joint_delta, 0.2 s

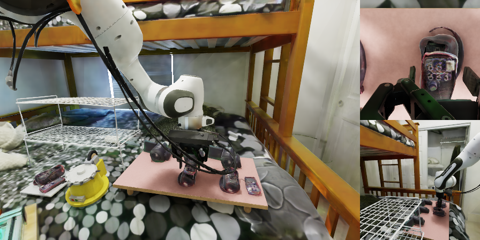R joints -9 26 9 -114 -5 140 -37, 606 -6 128, -1 1 -100, -63 77 1, 67. Camera 217 -471 509, 57 77 -30, 80 -60 -2

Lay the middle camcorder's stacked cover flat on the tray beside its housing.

R501506500507499499501459
